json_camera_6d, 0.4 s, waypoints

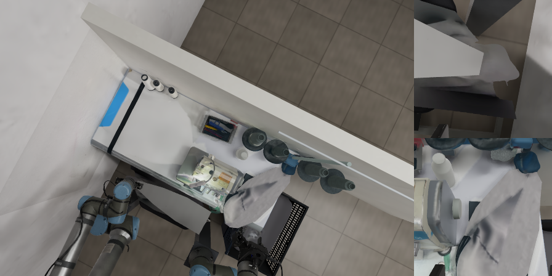R 192 420 1024, 23 -38 90, 88 47 -3, 88. L -452 259 1368, -21 6 98, -94 -29 -19, 88. Camera 1615, 0 -4 -100
{"right": {"position": [0.192, 0.420, 1.024], "rotation": [0.410, -0.797, -0.444, 0.882, 0.470, -0.028], "gripper": 0.088}, "left": {"position": [-0.452, 0.259, 1.368], "rotation": [-0.268, 0.956, -0.120, -0.940, -0.287, -0.185], "gripper": 0.088}}

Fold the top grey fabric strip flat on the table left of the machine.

{"right": {"position": [0.192, 0.420, 1.024], "rotation": [0.410, -0.797, -0.444, 0.882, 0.470, -0.028], "gripper": 0.088}, "left": {"position": [-0.466, 0.296, 1.406], "rotation": [-0.635, 0.728, -0.258, -0.709, -0.682, -0.178], "gripper": 0.088}}
